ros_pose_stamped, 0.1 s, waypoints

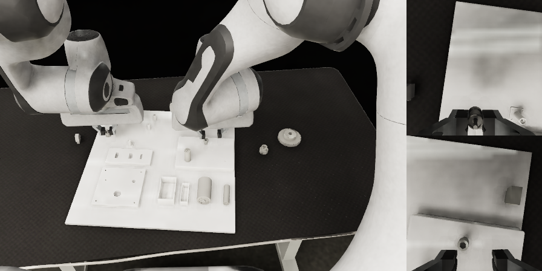R 512 -68 59, 1 2 -100, 2 -100 -2, 33. L 550 205 52, 0 1 -100, -1 -100 -1, 13. Camera -122 3 726, 69 -5 -73, -7 -100 0
right_pose: {position: {x: 0.5118, y: -0.0677, z: 0.0593}, orientation: {x: -1.000, y: -0.011, z: -0.006, w: 0.009}}
right_gripper: {position: 0.0331}
left_pose: {position: {x: 0.5502, y: 0.2049, z: 0.0516}, orientation: {x: -1.000, y: 0.004, z: 0.002, w: 0.003}}
left_gripper: {position: 0.0126}

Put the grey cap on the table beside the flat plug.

right_pose: {position: {x: 0.5159, y: -0.0534, z: 0.0583}, orientation: {x: -1.000, y: -0.003, z: 0.001, w: 0.000}}
right_gripper: {position: 0.0337}
left_pose: {position: {x: 0.5365, y: 0.2565, z: 0.0532}, orientation: {x: -1.000, y: -0.001, z: -0.002, w: 0.000}}
left_gripper: {position: 0.0000}
